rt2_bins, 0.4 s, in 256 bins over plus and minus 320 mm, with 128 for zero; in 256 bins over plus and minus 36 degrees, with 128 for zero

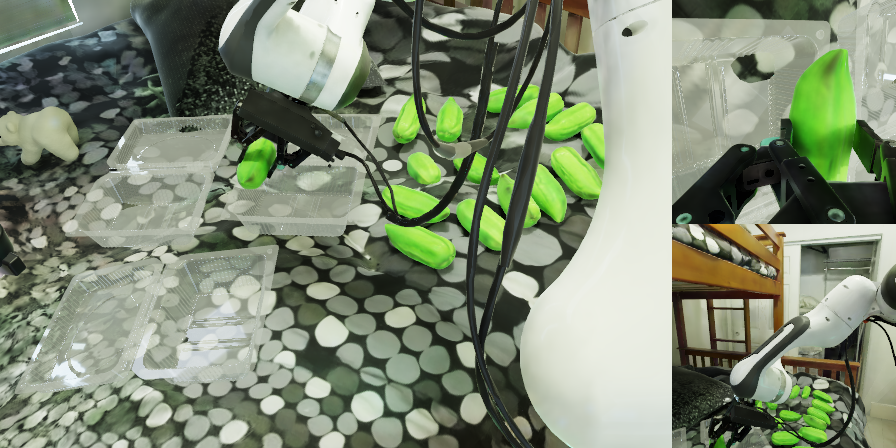R 547 472 117, 2 53 -85, 5 85 53, 48. Camera -250 176 724, 72 16 -67, 13 -99 -10

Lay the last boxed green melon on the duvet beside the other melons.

0 131 109 133 114 141 83 232
